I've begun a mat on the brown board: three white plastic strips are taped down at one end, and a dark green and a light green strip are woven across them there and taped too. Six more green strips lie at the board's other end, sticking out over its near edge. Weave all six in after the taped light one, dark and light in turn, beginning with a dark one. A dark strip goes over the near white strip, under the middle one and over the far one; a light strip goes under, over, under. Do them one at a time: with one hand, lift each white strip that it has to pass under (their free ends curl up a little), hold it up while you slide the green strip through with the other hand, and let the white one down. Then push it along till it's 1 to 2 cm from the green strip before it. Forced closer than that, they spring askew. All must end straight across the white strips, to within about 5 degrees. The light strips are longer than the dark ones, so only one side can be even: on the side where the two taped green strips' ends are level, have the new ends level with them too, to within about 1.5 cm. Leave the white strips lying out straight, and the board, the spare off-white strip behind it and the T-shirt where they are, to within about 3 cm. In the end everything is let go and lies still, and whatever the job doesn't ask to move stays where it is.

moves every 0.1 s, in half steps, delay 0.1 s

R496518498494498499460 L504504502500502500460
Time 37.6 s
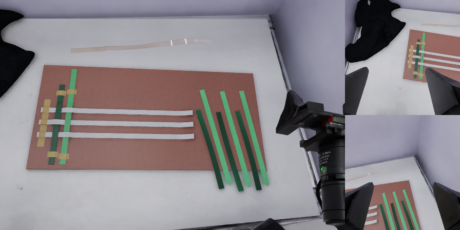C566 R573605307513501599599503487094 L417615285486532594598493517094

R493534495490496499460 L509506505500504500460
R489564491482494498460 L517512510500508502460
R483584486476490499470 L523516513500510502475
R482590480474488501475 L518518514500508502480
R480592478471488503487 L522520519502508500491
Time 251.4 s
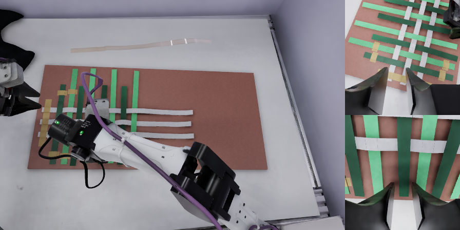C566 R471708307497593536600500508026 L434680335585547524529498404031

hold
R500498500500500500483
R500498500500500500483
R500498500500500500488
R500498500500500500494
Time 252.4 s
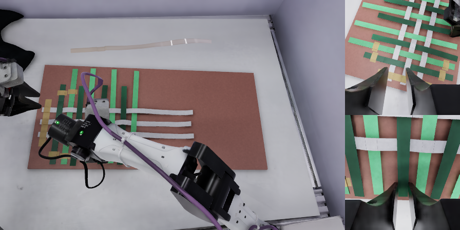C566 R471708307497593536600500508015 L434680335585547524529498404031

R500498500500500500504
R500494500
R500488500
R500484500
R498480502
R496480502
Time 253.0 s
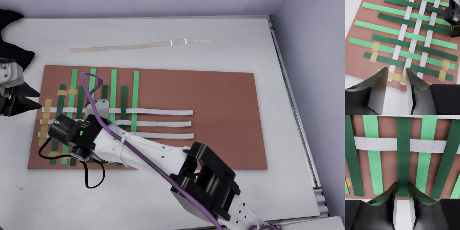C566 R471708307498593535600500508015 L434680335585547524529498404031

R496482502
R496484502
R496486502
R496486502
R496486502
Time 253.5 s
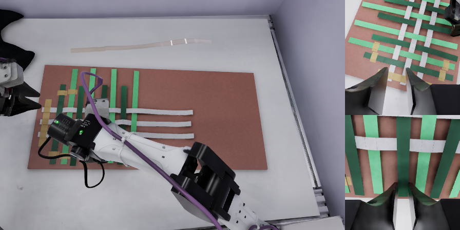C566 R471707307498594535600499508015 L434680335585547524529498404031

R496488504
R498492502
R498494502
R496496502
R498496502
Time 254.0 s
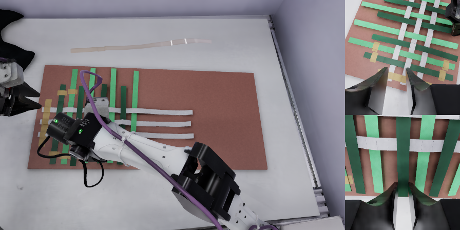C566 R471706307498594535600499508015 L434680335585547524529498404031

R498496502
R498496500
hold
hold
hold
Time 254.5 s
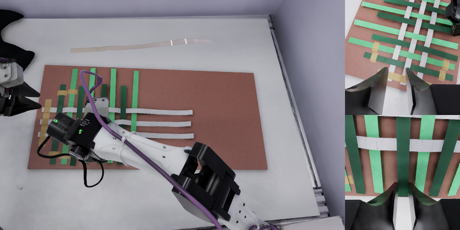C566 R471706307498594535600499508015 L434680335585547524529498404031

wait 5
R498498498
R498498496
R495500491
R493502489498504500500
R493504489
R491504489
R489508489
R489510495
R490510501
R492512503
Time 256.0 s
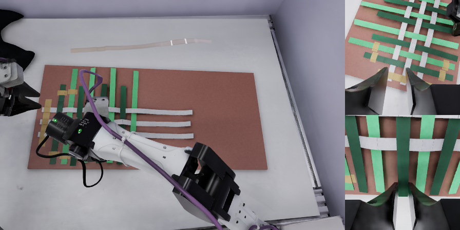C566 R471705307497593535600500506015 L434680335585547524529498404031

R496520504
R498524502
R500526500496502496500
R498526500
R500530498494502495500
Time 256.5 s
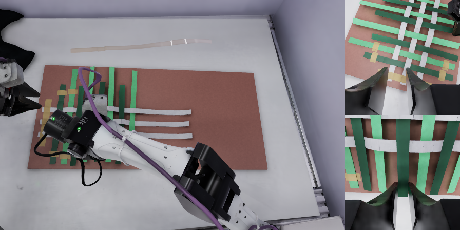C566 R470703308496593536600502506015 L434680335585547524529498404031

R500530498494502495500
R500528498496502496500
R502524496
R500510496
hold
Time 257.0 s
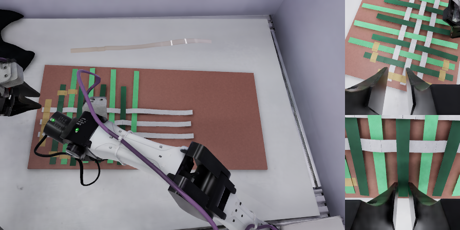C566 R470707308499594535600499506015 L434680335585547524529498404031

hold
R500500500498500502490
hold
R500500500500498500504
hold
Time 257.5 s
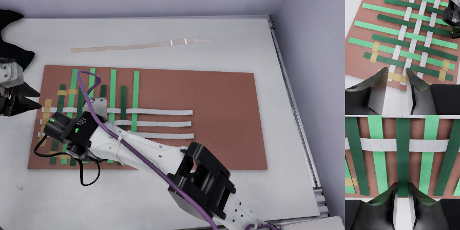C566 R470707307498594534600500505015 L434680335585547524529498404031

hold
hold
hold
hold
hold
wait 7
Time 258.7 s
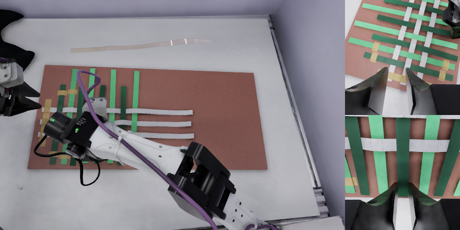C566 R469707308498594534600500506015 L434680335585547524529498404031

hold
hold
hold
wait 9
R502498500500502500514
R502498500500502500511
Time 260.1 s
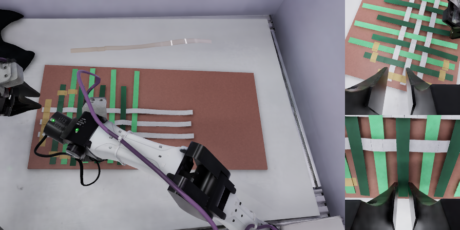C566 R469707308498594534600500506016 L434680335585547524529498404031

R502498498500502500509
hold
hold
hold
R498496500
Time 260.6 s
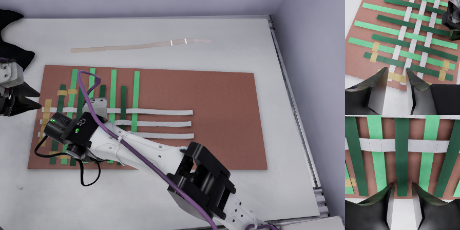C566 R470707308499594534600499506026 L434680335585547524529498404031

R500496500
R498490498 L499490488500498500540
R499486494 L501480474500494500540
R497478490 L502462452500490500540
R498468486 L502444432502484500525
R496462483 L499434436506484503520
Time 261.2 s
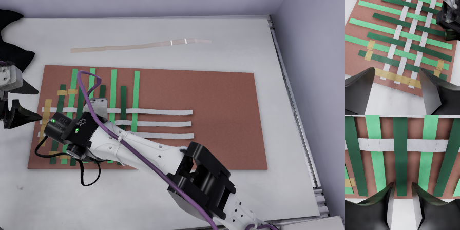C566 R470708307499594534600499505026 L434679331584547525531495405079

R494452481 L500432434506484503509
R490442479501498506500 L500440434502484502500
R490438479503498506500 L502452430496484500500
R502418482503498506500 L502460434494484499500
R512402483503498508500 L503466440494486501500
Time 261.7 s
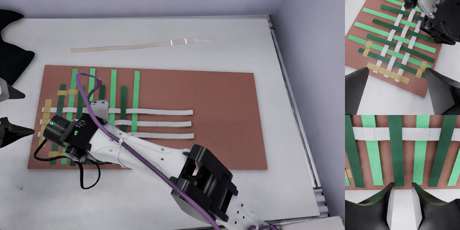C566 R472704304501594533600497505026 L434665320581546536540501408093

R511410489503498508500 L503482456492490501500
R529414491503498508540 L501496472492494501500
R549428492502498504540 L500506484492496501500
R563442491500498500540 L497512490494496501500
R576454489500498500530 L497512490494498501500
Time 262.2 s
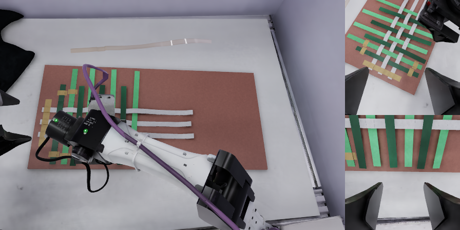C566 R477691302498594535600500505066 L435661314580546539544500410093

R584462491500498500525 L497510492
R590470490500496500513 L497506494
R555476496500494504500 L498506496
R549476498501494506500 L498506496
R551480498501494506500 L496504498
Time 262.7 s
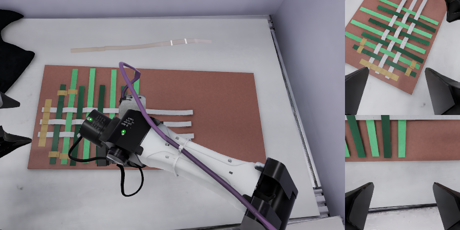C566 R494684299501594534600498503093 L435662313580546538544497410093

R572484490500494504500
R555480494500494504500
R553474494499494506500
R555478492499492506500
R574486486496492502500
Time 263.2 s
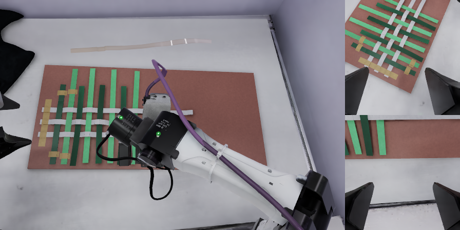C566 R507680298500593536600499503093 L434662313579547538545497411093

R560486489496492504500
R555480490498492504500
R560484485496490502500
R576488483494492499500
R564488485494492501500
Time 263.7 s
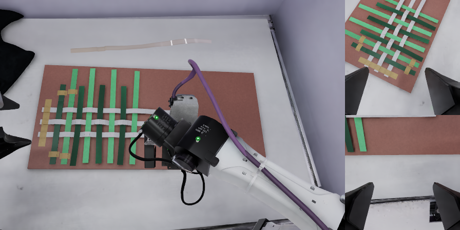C566 R521676297499593537600500502093 L434662313579547538545497411093

R564486483494492501500
R565488481492490499500
R577490479490490499500
R562492483492490499500
R559492481492488499500
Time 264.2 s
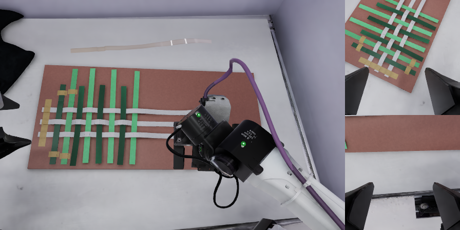C566 R537672296499593537600501500093 L434662313579547538545497411093

R548494481492486499500
R546498483490488499500
R542496485492490499500
R532498486492488499500
R521502488492488499500
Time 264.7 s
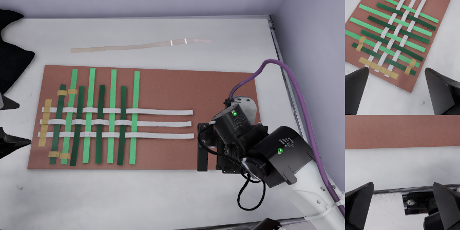C566 R548669294499593538600501501093 L434662313579547538545497411093

R515504490492488501500
R511504491492490501500
R509504493492490501500
R509502493494490501500
R509502493494490503500
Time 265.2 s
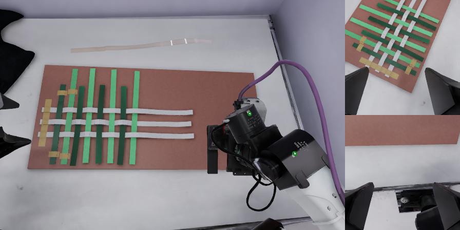C566 R552668293500593537600500502093 L434662313579547538545498411093

R507502495494490503500
R501504494494492503500
R494506495494490503500
R490506497494492503500
R490506497494492503500
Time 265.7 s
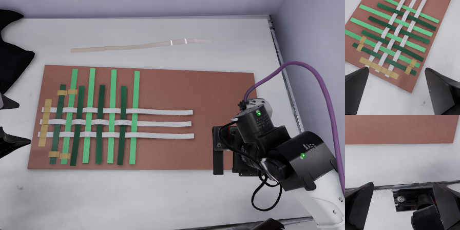C566 R555668292499593536600500503093 L434662313579547538545498411093

R490506499494494503500
R490506499496494504500
R490506501496494504500
R492506501
R496504504
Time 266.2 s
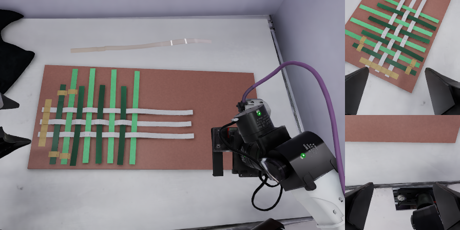C566 R554668292497594535600501505093 L434662313579547538545498411093

R498504504
R498502504
hold
R498498504
R500498504
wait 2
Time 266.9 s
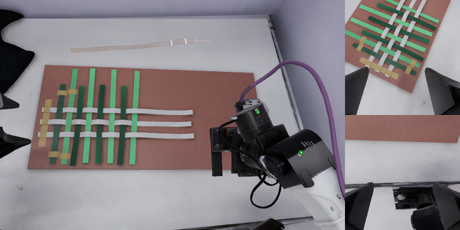C566 R554668292496594534600502506093 L434662313579547538545498411093

hold
hold
hold
hold
hold
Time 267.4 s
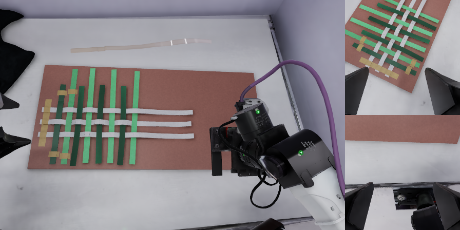C566 R554668292496594534600502506093 L434662313579547538545498411093

hold
hold
hold
hold
hold
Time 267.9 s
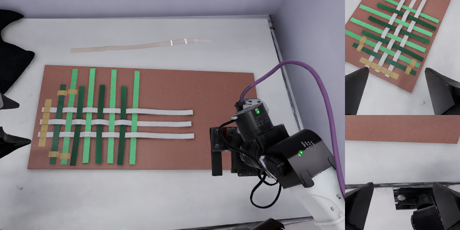C566 R554668292496594534600502506093 L434662313579547538545498411093

hold
hold
hold
hold
hold
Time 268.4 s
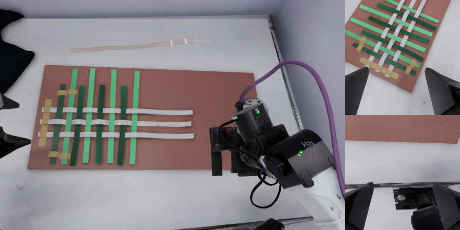C566 R554668292496594534600502506093 L434662313579547538545498411093

done
